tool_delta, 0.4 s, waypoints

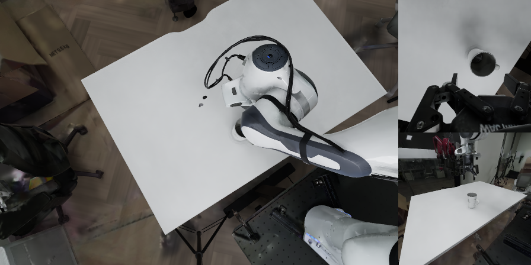R 159 756 217, 5 100 -5, 83 -7 -56, 88. Camera 997, 0 98 19, 100 0 0

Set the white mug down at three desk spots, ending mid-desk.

R500504499500501501501
